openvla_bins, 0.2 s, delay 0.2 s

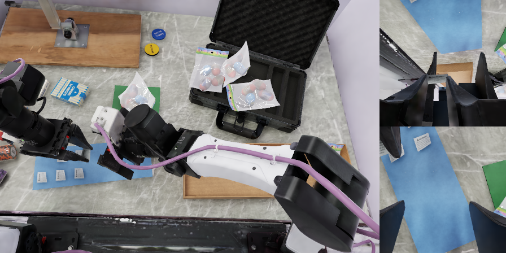R -180 60 663, -83 3 56, 25 -87 43, 86. L -245 60 597, 23 45 86, 20 -89 41, 26. Camera 707, 9 -40 -91

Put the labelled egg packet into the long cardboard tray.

132 101 118 128 134 138 254 128 125 124 127 134 129 57
